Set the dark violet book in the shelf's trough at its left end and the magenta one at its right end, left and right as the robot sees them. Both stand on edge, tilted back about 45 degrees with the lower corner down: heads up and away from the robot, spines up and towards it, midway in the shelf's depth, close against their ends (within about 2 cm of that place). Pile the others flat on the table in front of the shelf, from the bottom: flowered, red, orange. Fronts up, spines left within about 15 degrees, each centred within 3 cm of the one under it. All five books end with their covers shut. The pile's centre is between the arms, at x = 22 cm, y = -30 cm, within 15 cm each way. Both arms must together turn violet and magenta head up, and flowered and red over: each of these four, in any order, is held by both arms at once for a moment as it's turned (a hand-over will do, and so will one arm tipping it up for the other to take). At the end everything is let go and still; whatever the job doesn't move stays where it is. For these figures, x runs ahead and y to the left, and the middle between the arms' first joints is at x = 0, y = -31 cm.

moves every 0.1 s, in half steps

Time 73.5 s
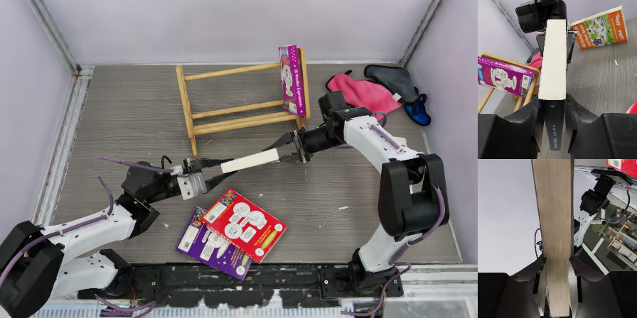C561 R516698359409542493528547416022 L498687346596487523526548416022

R495492503507504498478 L499494502
R496492501505502497479 L500494500
R497490501505502497479 L494494498502500501534
R502490501505502497490 L487496496502500501534
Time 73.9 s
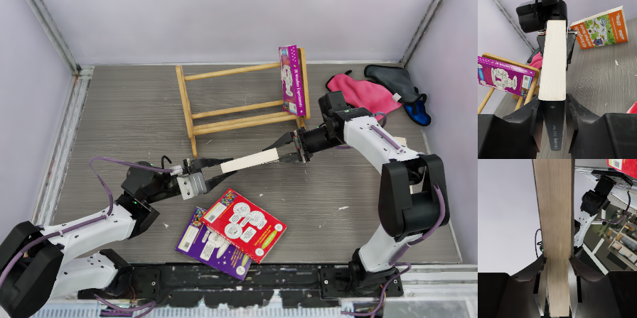C561 R516699359410543493529546416022 L498685345596485523527549417038

R516490503509502499490 L466508493499500502531
R528480503511500506490 L449538494493500508500
R557480500527494509490 L444604504480494523500
R580482499542492512490 L450648511468492532500
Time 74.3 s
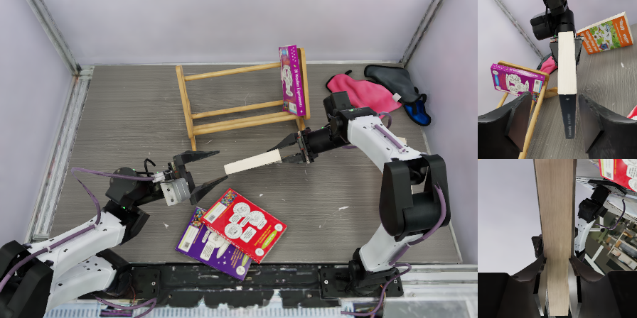C561 R521701360412547497529548417022 L491684344596482523529554421055

R599488495567486514490 L477682513467482544500
R607490489583482515490 L501706509465478556500
R609494483594480514490 L527694482477472564500
R609496477599480514490 L538676462489464570500
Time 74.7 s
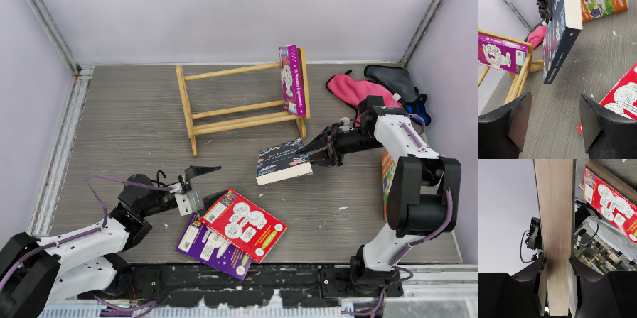C561 R540704362413547510533573440022 L494702341596500528524553419055

R599494474597482513490 L524636434510458573500
R591494473594484514490 L500608424524452573500
R573490476585488516490 L461594426539448578500
R559488480577490515490 L434590434548446583500
